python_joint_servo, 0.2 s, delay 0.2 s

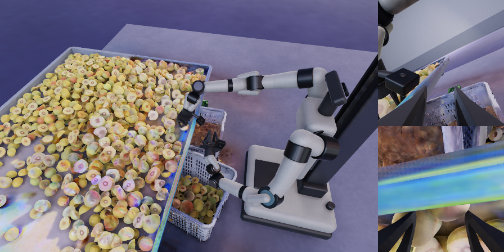R joints -65 1 -33 -34 -78 -57 -56, 613 -92 423, 24 -6 -97, 22 97 -1, 58. L joints -16 31 -40 -81 28 -57 -48, 437 -20 460, 8 -95 30, -86 -22 -47, 32. Camera 381 799 1399, 15 -66 -74, -97 -22 1
right.servo_j([-1.129, 0.021, -0.584, -0.587, -1.354, -1.003, -0.985])
right.gripper.move(0.058)
left.servo_j([-0.286, 0.540, -0.704, -1.408, 0.481, -0.991, -0.842])
left.gripper.move(0.032)

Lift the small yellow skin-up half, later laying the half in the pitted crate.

right.servo_j([-1.121, 0.025, -0.592, -0.589, -1.345, -1.001, -0.972])
right.gripper.move(0.048)
